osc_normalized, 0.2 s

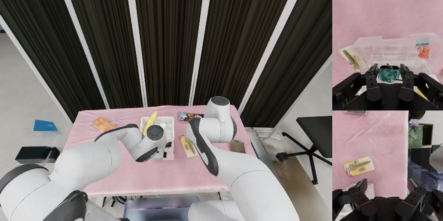R 329 -252 305, 0 2 -100, -100 4 0, 85. L 385 -12 214, 35 -3 -93, 9 100 0, 47. Camera -129 -37 1082, 68 -2 -73, -3 -100 -1

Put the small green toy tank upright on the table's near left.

[0.000, 0.000, 0.000, 0.000, 0.000, 0.000, -1.00, -0.016, 0.061, 0.020, -0.001, -0.002, 0.061, 0.84]
